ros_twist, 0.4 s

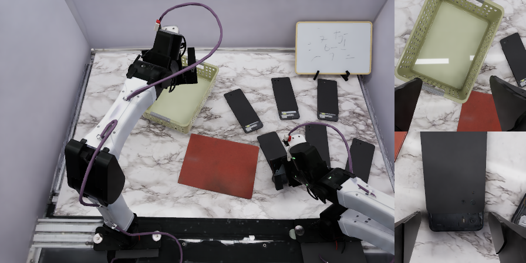R 183 -212 22, 60 16 -79, 27 -96 0, 92. L 429 143 249, 76 -9 -65, -4 -100 9, 92. Camera -155 76 940, 49 0 -87, -3 -100 -2

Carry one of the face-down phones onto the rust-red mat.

right_twist: {linear: {x: 0.000, y: 0.001, z: -0.001}, angular: {x: 0.00, y: 0.00, z: 0.03}}
right_gripper: {position: 0.062}
left_twist: {linear: {x: 0.000, y: 0.000, z: 0.000}, angular: {x: 0.00, y: 0.00, z: 0.00}}
left_gripper: {position: 0.092}
